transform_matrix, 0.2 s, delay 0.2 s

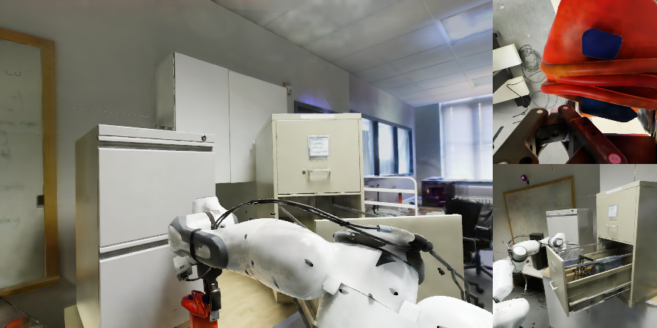R 699 180 123, -2 -5 -100, 96 -27 -1, 58. Camera 43 514 555, 81 -58 2, -58 -81 -3
matrix: 0.264 0.964 -0.024 0.699 0.963 -0.265 -0.046 0.180 -0.050 -0.011 -0.999 0.123; gripper: 0.058

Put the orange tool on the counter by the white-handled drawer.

matrix: 0.290 0.957 -0.019 0.707 0.955 -0.291 -0.052 0.180 -0.055 -0.003 -0.998 0.091; gripper: 0.018
